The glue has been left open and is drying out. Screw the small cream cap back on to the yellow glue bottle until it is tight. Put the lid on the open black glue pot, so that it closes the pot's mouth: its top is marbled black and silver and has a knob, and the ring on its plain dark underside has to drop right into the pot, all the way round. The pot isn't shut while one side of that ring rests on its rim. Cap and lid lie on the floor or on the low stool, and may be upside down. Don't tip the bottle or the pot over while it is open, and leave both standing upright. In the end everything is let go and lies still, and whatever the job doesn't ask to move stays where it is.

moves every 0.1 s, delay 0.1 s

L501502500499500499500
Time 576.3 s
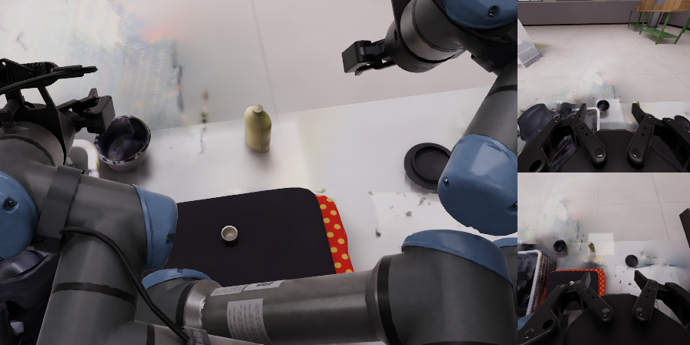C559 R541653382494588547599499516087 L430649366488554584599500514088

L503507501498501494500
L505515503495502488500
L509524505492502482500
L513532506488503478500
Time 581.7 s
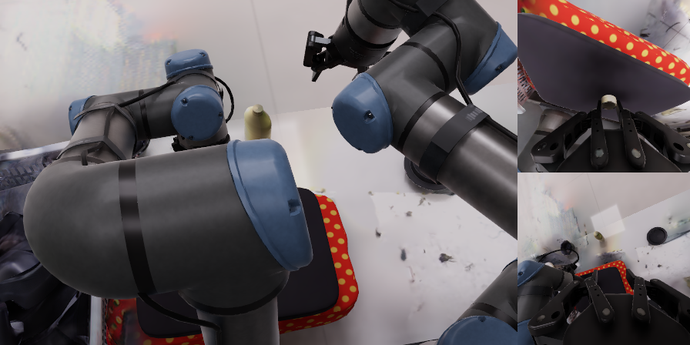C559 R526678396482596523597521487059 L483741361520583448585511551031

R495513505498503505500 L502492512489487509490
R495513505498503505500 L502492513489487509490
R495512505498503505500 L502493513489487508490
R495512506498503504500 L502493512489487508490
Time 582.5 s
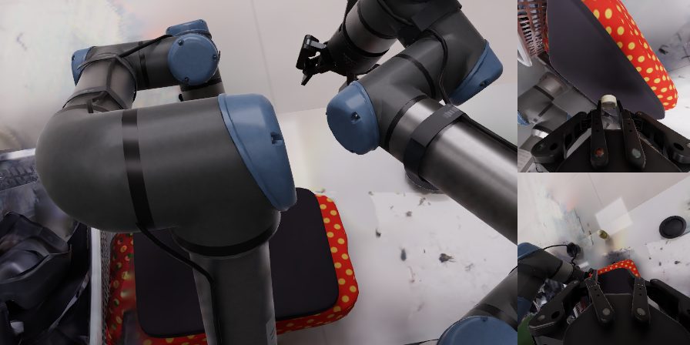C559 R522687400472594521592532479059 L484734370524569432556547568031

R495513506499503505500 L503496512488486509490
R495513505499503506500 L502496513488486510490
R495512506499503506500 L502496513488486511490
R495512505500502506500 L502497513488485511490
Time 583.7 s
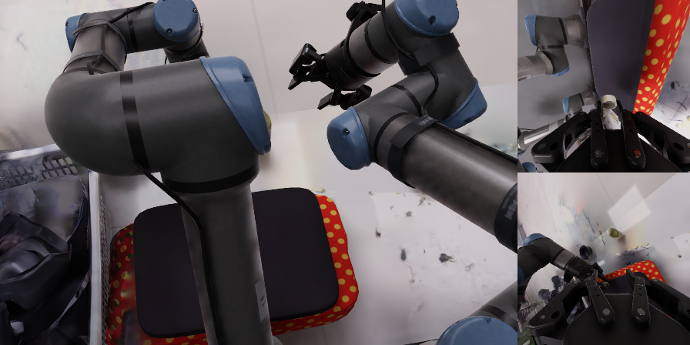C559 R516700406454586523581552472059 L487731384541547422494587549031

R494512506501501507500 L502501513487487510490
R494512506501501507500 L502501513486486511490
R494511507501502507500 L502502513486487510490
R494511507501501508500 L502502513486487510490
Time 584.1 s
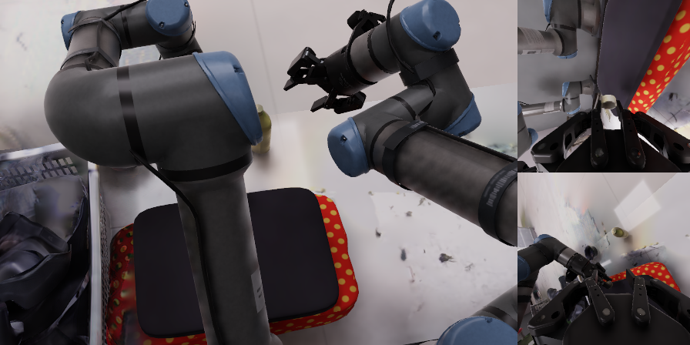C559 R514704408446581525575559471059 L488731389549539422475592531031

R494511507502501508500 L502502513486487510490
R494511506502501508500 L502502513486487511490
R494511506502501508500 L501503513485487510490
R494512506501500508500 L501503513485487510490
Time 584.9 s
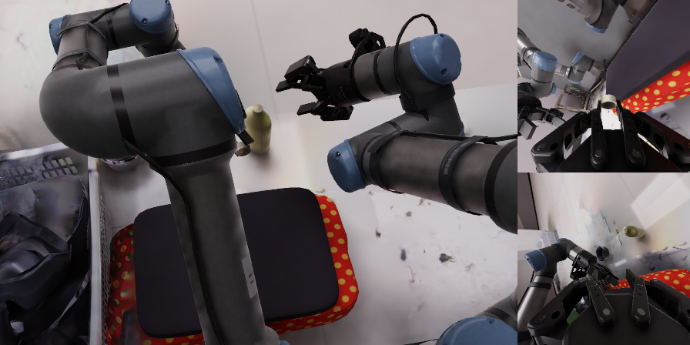C559 R509712413432567529561574474059 L490733399565526428449585485031

R495512506502500507500 L501503514485488509490
R495512505503499507500 L501503514484488509490
R495512505502499507500 L501503514484488509490
R496512505502499507500 L501503514484488509490
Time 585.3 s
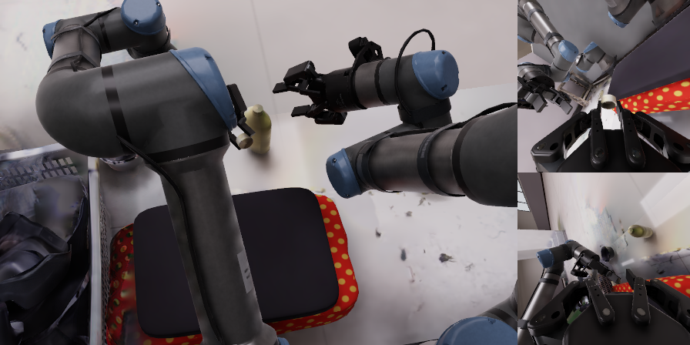C559 R507715415426560531555580476059 L490733403571521433444575465031

R496513505502499506500 L501502515484489509490
R496512505503499506500 L501502515483489508490
R495512504503499505500 L501502515483489508490
R495511504502499505500 L501502514483489507490
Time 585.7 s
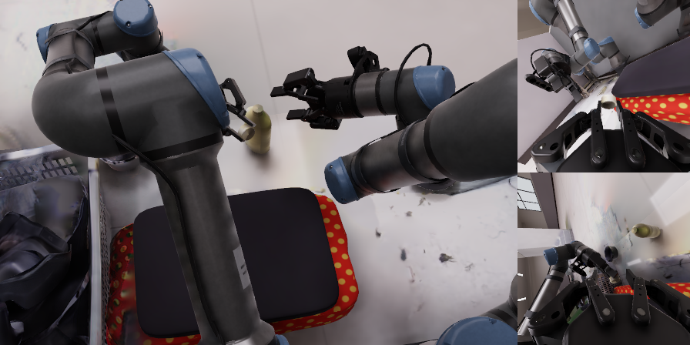C559 R506720417421552531548585480059 L491734409579516441444557440031

R496507503501499503500 L501501509489493505490
R497506503501500503500 L501501508490494504490
R497506503501500503500 L501501509490494505490
R497508503501500503500 L501501510489493505490
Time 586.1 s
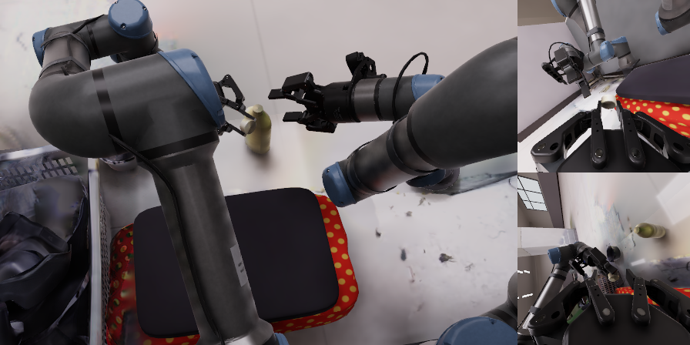C559 R504723418418548532545588482059 L491734413584513447447543427031

R497507502501499503500 L500501509490493504490
R497506502501499503500 L500501508491494504490
R497506502 L500502508490494504490
R498505502501500502500 L501502507492495503490
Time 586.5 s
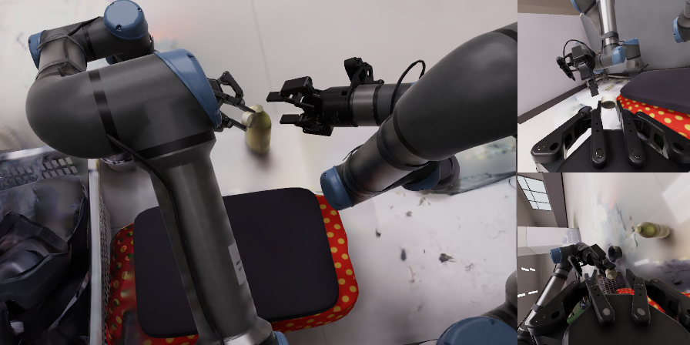C559 R503726419416545532541589483059 L492734416587512452451530418031

R497504502 L500501507492495502490
R497504502 L500500506493496502490
R496503502 L500501505493496503490
R497503502 L500501505494496503490
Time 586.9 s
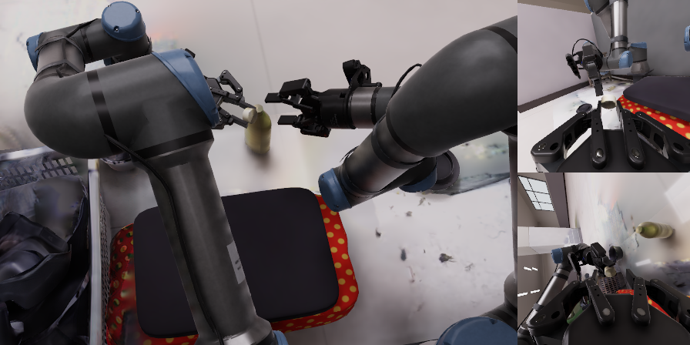C559 R502727419416543532540590484059 L492734418589510456455520413031

R496502502501499501500 L500501505495496502490
R497502501 L500498505496497501490
R497502501 L500498503497498501490
R498501501 L500499502497498501490
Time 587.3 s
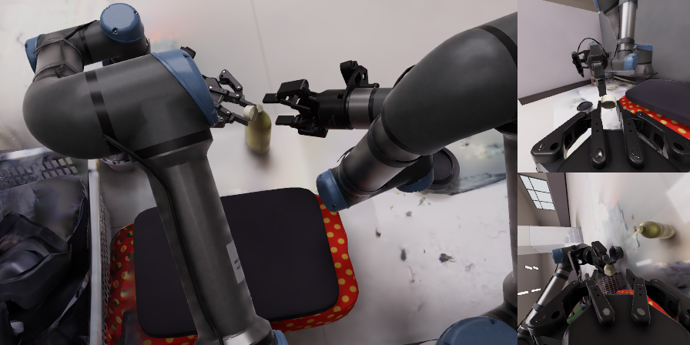C559 R501728420415542532540591485059 L492734420591510459458513410031

R498501501 L499500503497498501490
R497501501 L500499503497498501490
R497502501 L500499504496498501490
R497502502 L500500503496498501490
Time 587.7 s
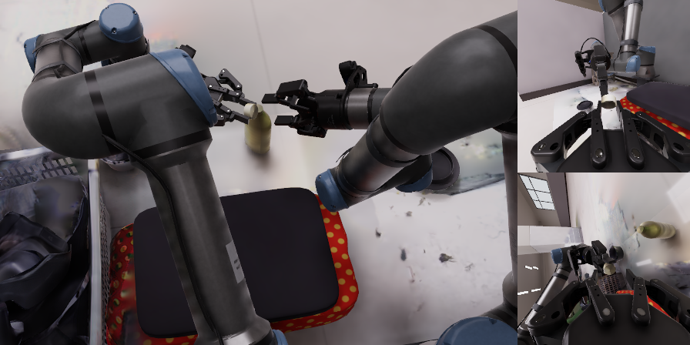C559 R501728420415542532540591485059 L493734421592509461460509409031

R498501501 L500500503496498501490
R497501501 L499500503497498501490
R497501501 L500500503497498501490
R497501501 L500500503497498501490
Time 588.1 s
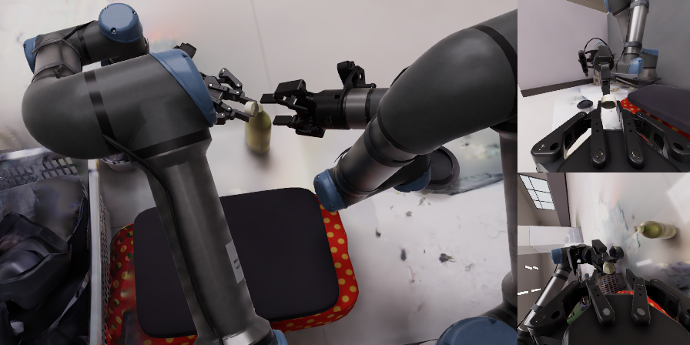C559 R500729420415542532540591485059 L493734422592509463462505408031

R497501502 L500500503496498501490
R497502501 L500500503497498501490
R498501501
hold
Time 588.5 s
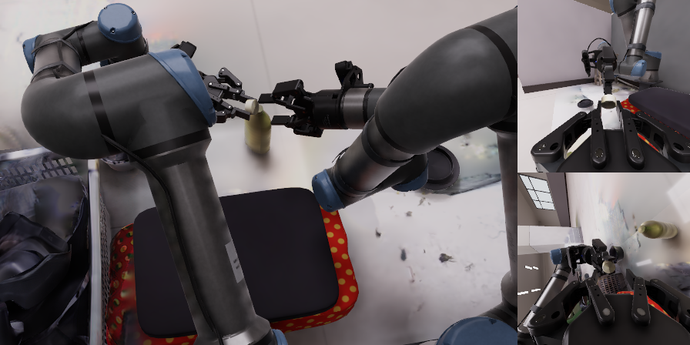C559 R499729420415542532540591485059 L493734423593509464464500407031

hold
hold
R496501504
R492502506
R489503507
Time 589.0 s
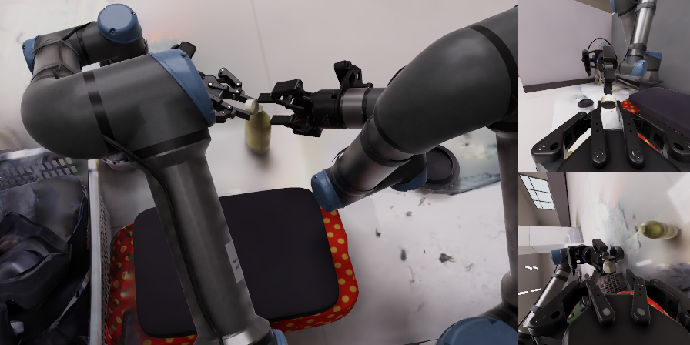C559 R499729421415542532540591485059 L493734423593509464464500407031

R490504506
R491504505
R491505504
R491505503
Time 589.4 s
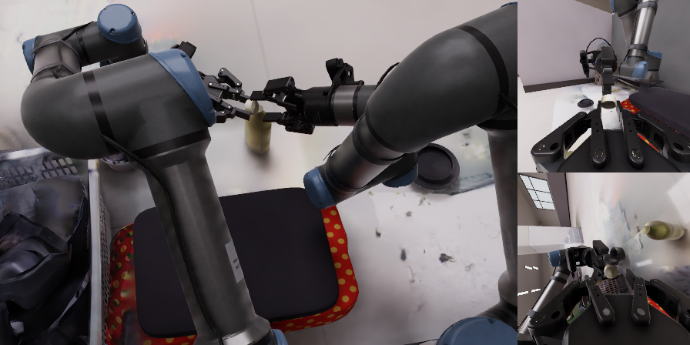C559 R494730423415542532540591485059 L493734423593509465464500407031

R491504504
R495502502
R498501501
R500501500500501500460
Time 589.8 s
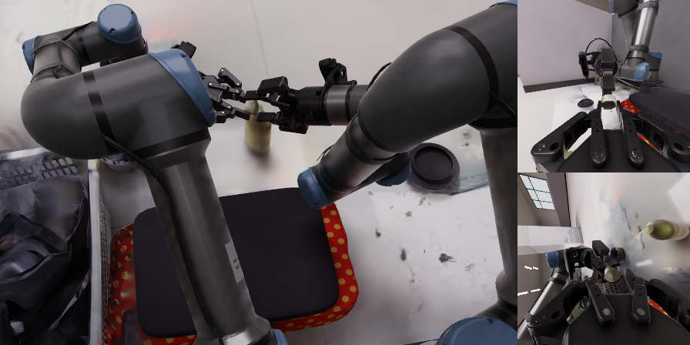C559 R492731424415542532540591485059 L493734423593509465464500407031

R500501500500501500460
R500501499500500500460
R500501499500500500460
R500500499500500500468
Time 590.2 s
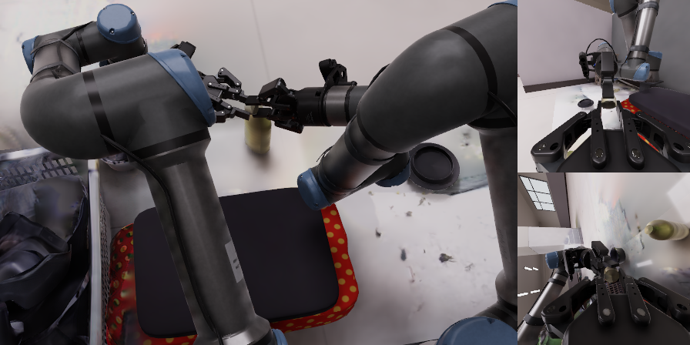C559 R492732425415542532540591485031 L493734423593509465464500407031

R500500500500500500468
R500500500500500500468
hold
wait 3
L500500500500500500525
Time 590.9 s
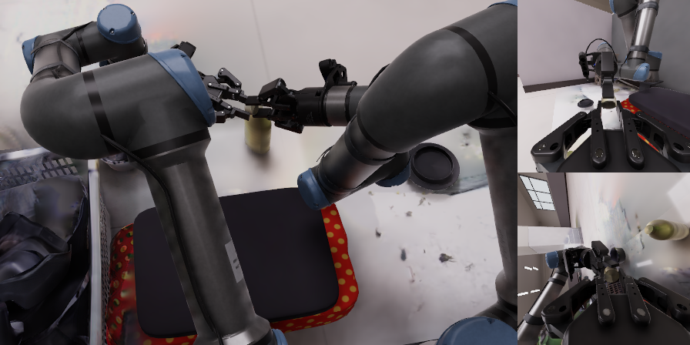C559 R492732424415542532540591485031 L493734423593509465464500407031

L500500500500500500525
L500500500500500500525
L500500499500500500517
L500500499500500500506
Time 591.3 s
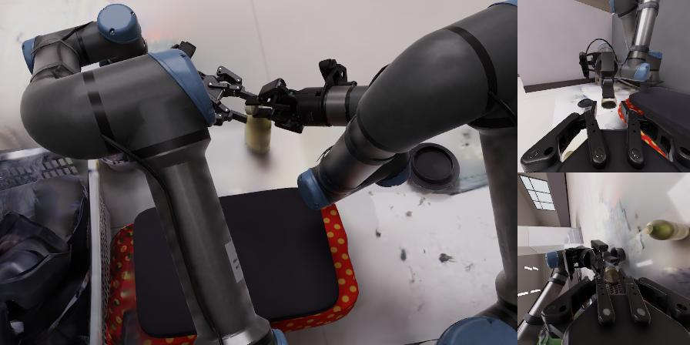C559 R492732424415542532539591485031 L493734423593509465465500406052

hold
hold
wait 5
R504498499 L495500502500500500508
R509497497499500499490 L489499504500500500508
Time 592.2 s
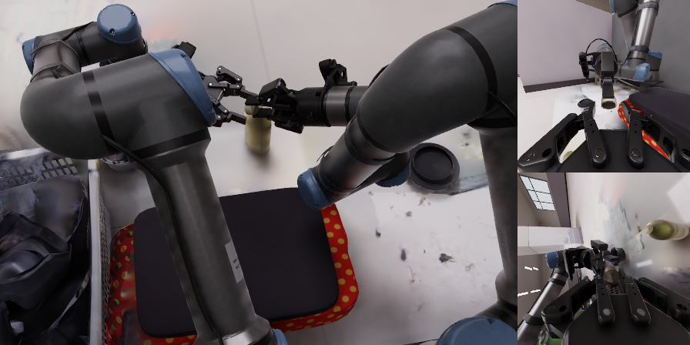C559 R492732424415542532539591485031 L493734423593509465465500407056

R510498499498501497490 L485499506500500500515
R507501501497502495490 L486501505499500500507
R503505505496503493490 L491506507499500501518
R501507505495503492490 L496512508499500502512
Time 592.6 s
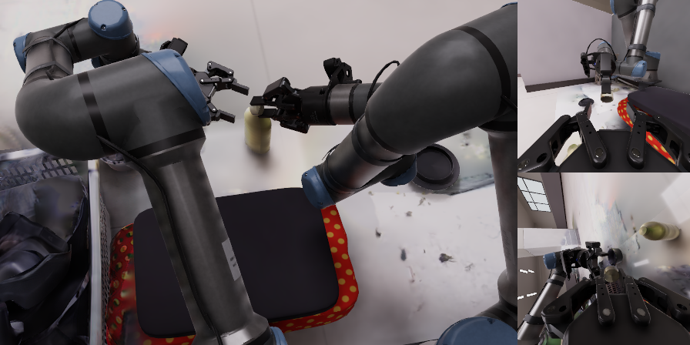C559 R495732424418547532543588481031 L488733425593509465464500407070

R501508507494504492490 L499516509500500502518
R500507507495504492490 L500516508500500502510
R500507508494504492490 L498516509500500503505
R500507507495503491490 L497516509500500503500
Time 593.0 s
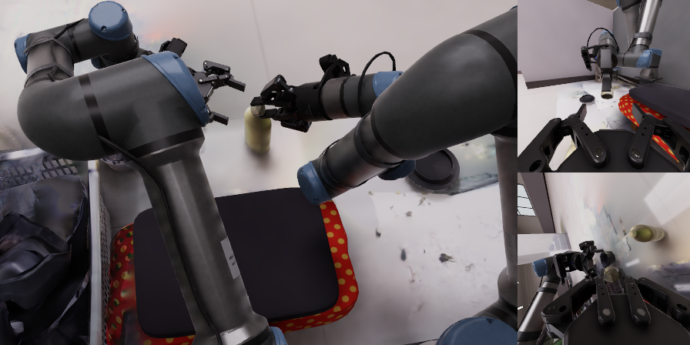C559 R495735426425558532551582473031 L487738428593512465465499406088

R500507508494503491490 L496516509500500503500
R500507507495503491490 L497515508501500502500
R500507508495504492490 L496515508501500503500
R500508507495504492490 L496516508501500503500
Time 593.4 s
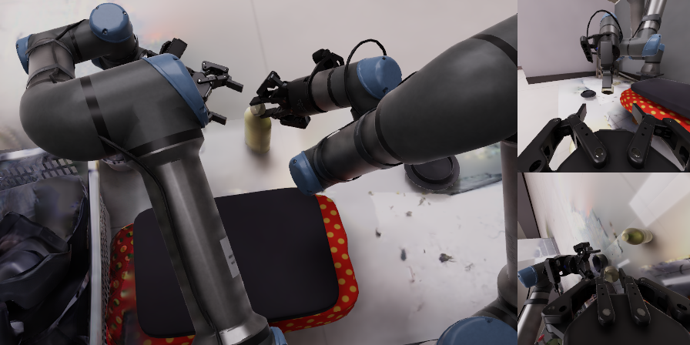C559 R495739429433568530559573465031 L486743431592515465465499406088

R500508507494504492490 L495516508501500503500
R500507507494503492490 L495515508501500503500
R500507507494504492490 L494515508501500503500
R500507507495504491490 L494515508501500503500
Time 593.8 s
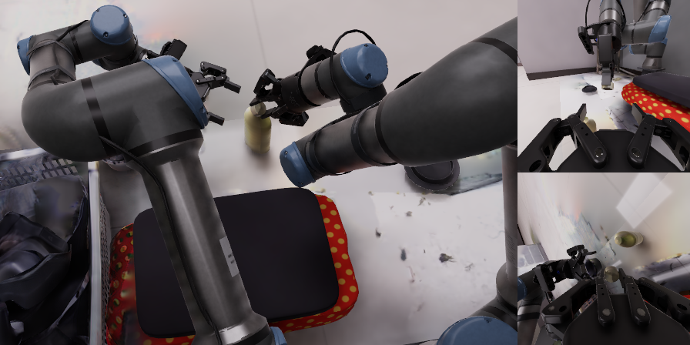C559 R496742431442577528564564457031 L484747434592520465465499406088

R500507507495504491490 L493516508501500503500
R500507508495503491490 L494515508502500503500
R500507508494503492490 L493515508502500503500
R500508507494504492490 L494515508502500503500
